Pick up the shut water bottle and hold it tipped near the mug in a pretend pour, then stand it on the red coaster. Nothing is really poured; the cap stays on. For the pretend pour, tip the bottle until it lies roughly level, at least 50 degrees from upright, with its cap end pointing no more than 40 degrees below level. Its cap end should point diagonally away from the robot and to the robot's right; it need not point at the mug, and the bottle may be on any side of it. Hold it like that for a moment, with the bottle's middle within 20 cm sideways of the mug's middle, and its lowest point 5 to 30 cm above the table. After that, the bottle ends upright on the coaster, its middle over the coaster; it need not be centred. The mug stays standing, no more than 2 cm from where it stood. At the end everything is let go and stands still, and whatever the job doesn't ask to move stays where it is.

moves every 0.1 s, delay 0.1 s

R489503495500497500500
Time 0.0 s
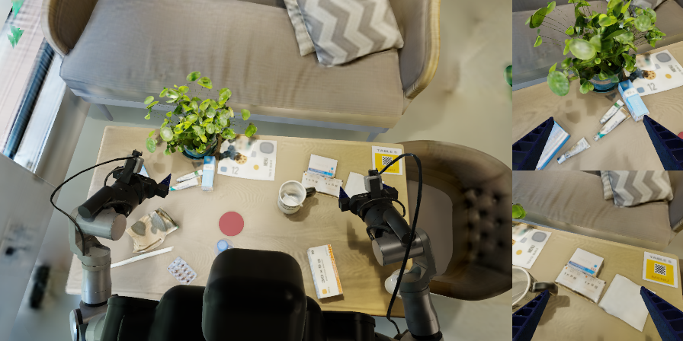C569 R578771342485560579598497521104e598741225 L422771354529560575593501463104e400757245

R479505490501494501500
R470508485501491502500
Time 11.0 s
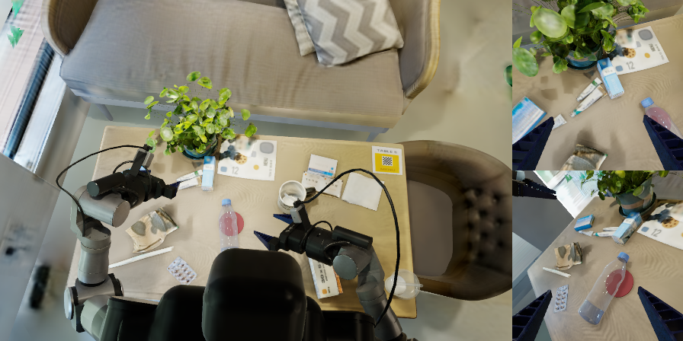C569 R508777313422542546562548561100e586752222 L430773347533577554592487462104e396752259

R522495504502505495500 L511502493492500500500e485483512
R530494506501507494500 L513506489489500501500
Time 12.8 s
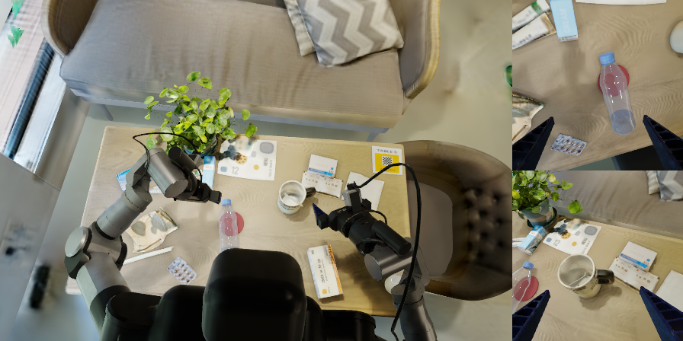C569 R556770330462559572592515537103e597742220 L459788331523597503597478486104e401735288

R535501516502507493500 L517517492490495507500
R521500510501504496500 L512511494494498504500
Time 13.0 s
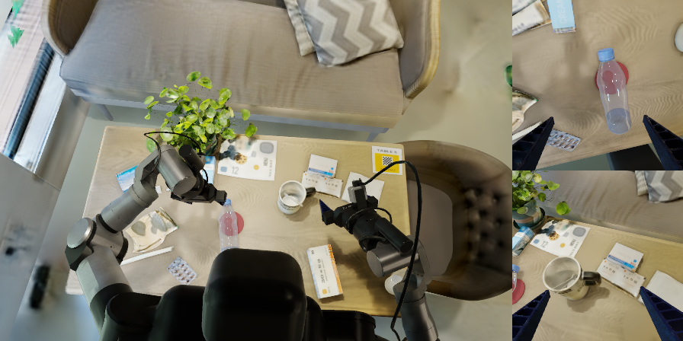C569 R562770333468559574594510533103e597741221 L462791329519598497598481492104e403733291

R520500510501504496500 L512511494494497504500
R524500512501505494500 L513514493492495506500e519489515
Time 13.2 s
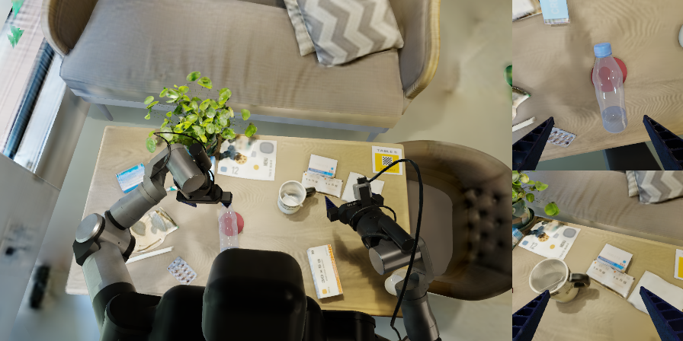C569 R566771335472560575595507530103e598741222 L465793328516598493598483495104e407733294

R524501511501506495500 L515513492491495506500e520486517
R515501507501504497500 L506508498495497505500
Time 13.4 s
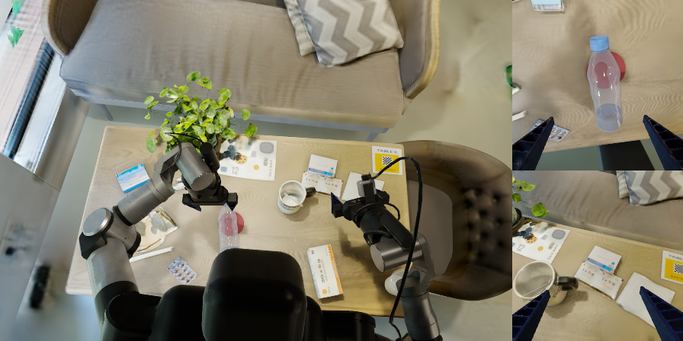C569 R571770338478560577596502526103e598741223 L468796326513598487599486499104e411732296

R511502506501502498500 L508508495495497505500
R510501506500502498500 L509508494495497505500
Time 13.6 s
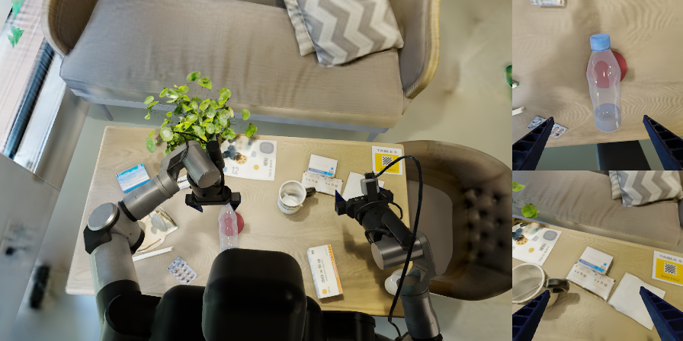C569 R574770339481560578597500524103e598741224 L469797326510598483599490502104e414730298

R510501505500502498500 L509507495496497504500e514489509
R508501504500502498500 L505505497497497504500e509486509
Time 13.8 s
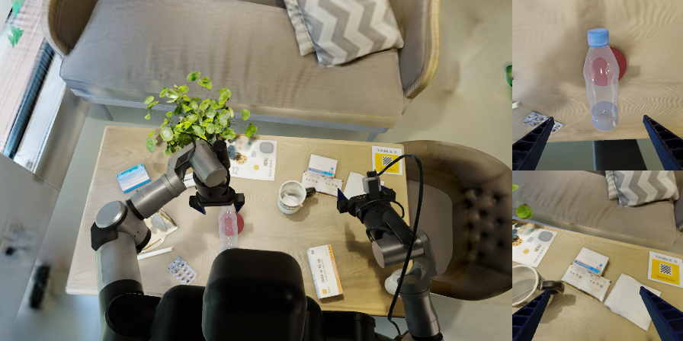C569 R576771341483560578597499523103e598741225 L472799324508598480600493505104e418730300

R507502504 L502504500498498504500
R503501502 L504504497497498503500
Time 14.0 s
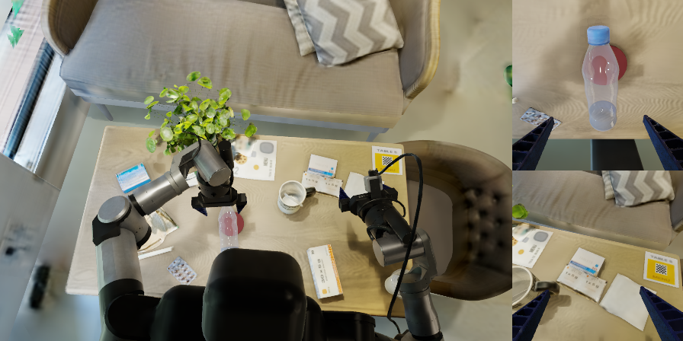C569 R578771341484560578598498521103e598741225 L473800324506597478600495507104e420727302

L504504496497498503500
L504503497497499502500e508492505
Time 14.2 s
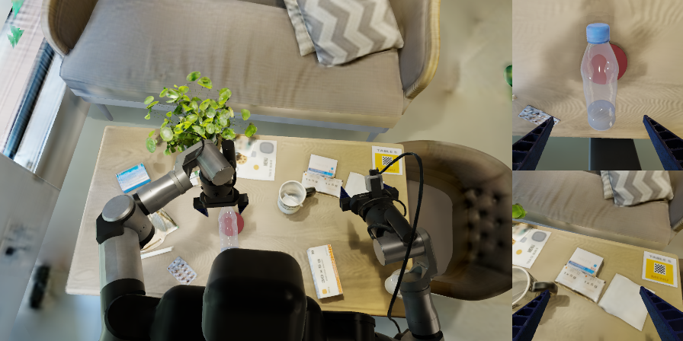C569 R579771342485560578598497521103e598741226 L474801323504597476600497508104e422727302

L504503497498499502500e508490506
L501503501
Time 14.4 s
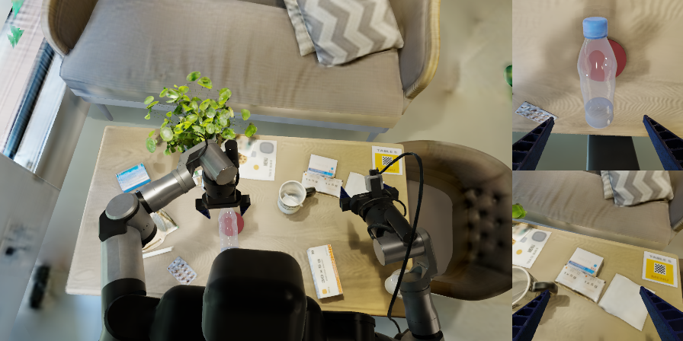C569 R579771342485560578598497521103e598741226 L475801322504596474600498509104e423726303

hold
hold
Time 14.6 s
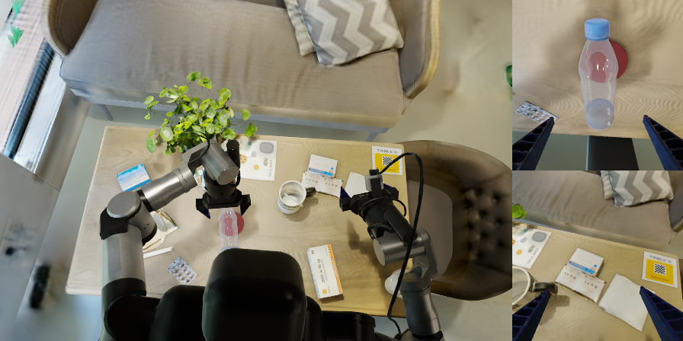C569 R579771342485560578598497521103e598741226 L475802322503596474600500510104e424725304

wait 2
L500511498
L500522495
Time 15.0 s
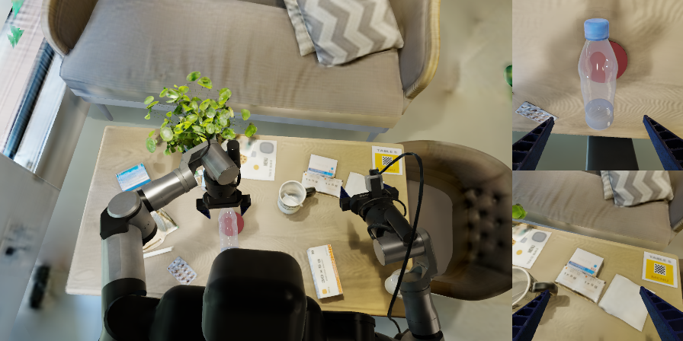C569 R579771342485560578598497521103e598741226 L475802322503597474600500510104e424726304

L499532491
L499533492500500501500
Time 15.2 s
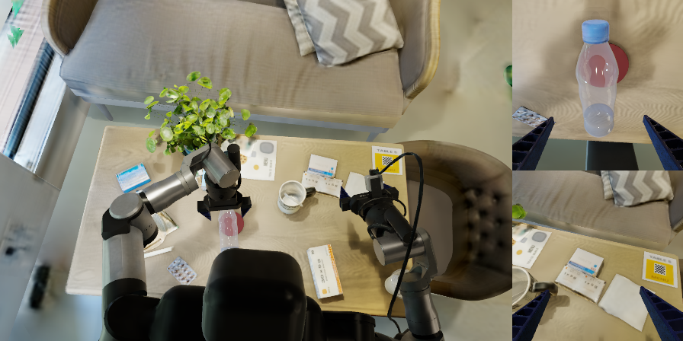C569 R579771342485560578598497521103e598741226 L475807321503597474600500509104e425728303

L499529492
L499516495
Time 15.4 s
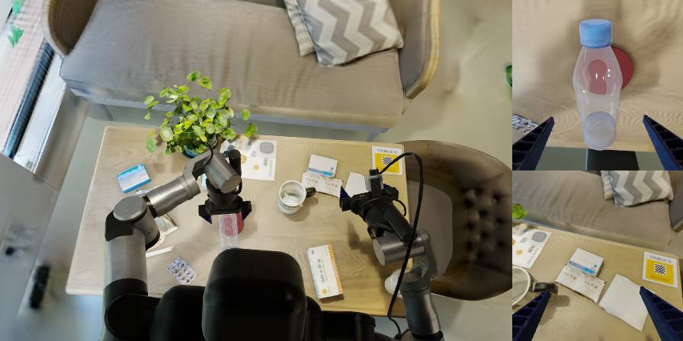C569 R579771342485560578598497521103e598741226 L475814320502597475600500509104e426730301

L499513496
L500515497501499500500
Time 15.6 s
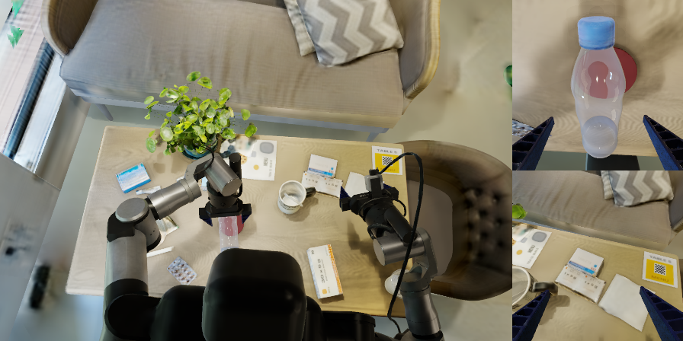C569 R579771342485560578598497521103e598741226 L475817319502597474600500510104e426732301

L499516495
L499513496
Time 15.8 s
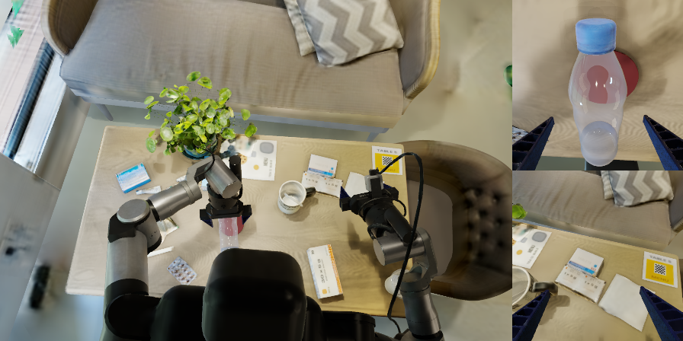C569 R579771342485560578598497521103e598741226 L476820319502597475599500510104e427733300

L500510497
L500508497
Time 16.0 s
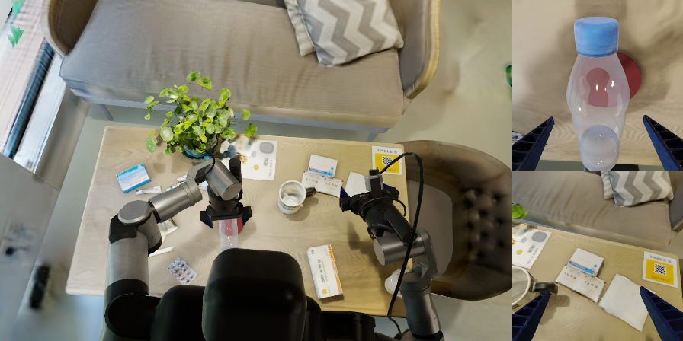C569 R579771342485560578598497521103e598741226 L476822318502597475599500510104e427734299

L499507498
L499507498
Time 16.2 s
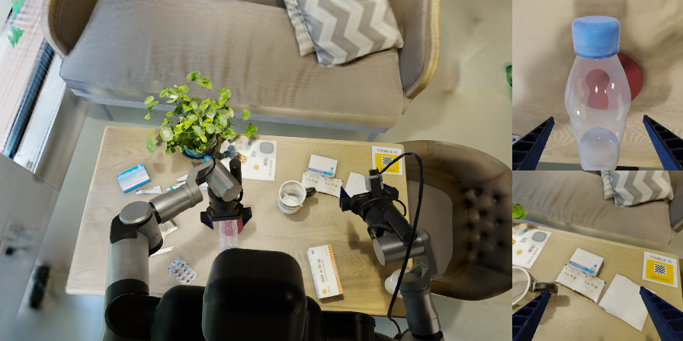C569 R579771342485560578598497521103e598741226 L476823318502597475599500510104e427735299

L499507498
L500507498
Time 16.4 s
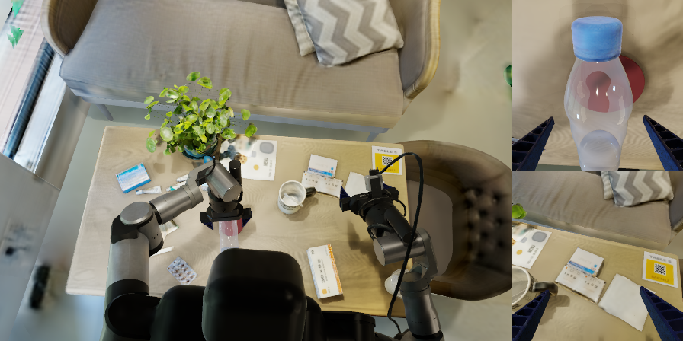C569 R579771342485560578598497521103e598741226 L476825318502597475599500510104e428735299

L499505498
L499503498
